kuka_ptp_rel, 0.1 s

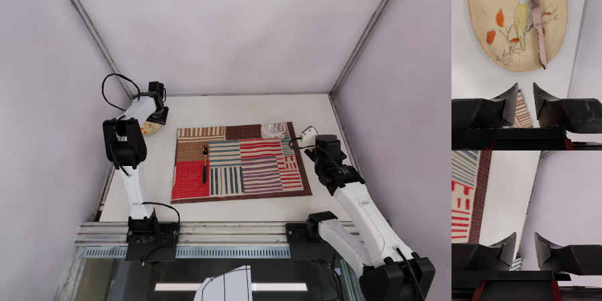R joints 9 48 36 -27 29 -41, 251 -372 185, 74 -38 -55, 23 -63 74, 40. L joints -1 129 105 -44 -23 -79, 519 336 74, 36 37 -86, 93 -17 32, 31. Camera -123 2 860, 51 3 -86, 0 -100 -3

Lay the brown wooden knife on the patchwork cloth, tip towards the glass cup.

R: PTP_REL {A1 -5.24, A2 -4.70, A3 -1.47, A4 -0.44, A5 -2.69, A6 -3.94}
R: GRIP(37.3)
L: PTP_REL {A1 0.43, A2 2.65, A3 4.56, A4 -1.96, A5 -0.38, A6 -1.46}
L: GRIP(31.3)
